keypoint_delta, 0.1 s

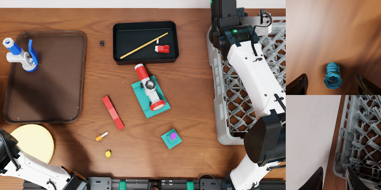R 309 637 473, 58 53 62, 19 65 -73, 24. L -565 861 179, -23 97 -11, -44 0 90, 51. Camera 898, 0 94 34, 100 0 0

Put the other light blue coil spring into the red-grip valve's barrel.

R500500500499497503501503497 L500501500500501506503502497
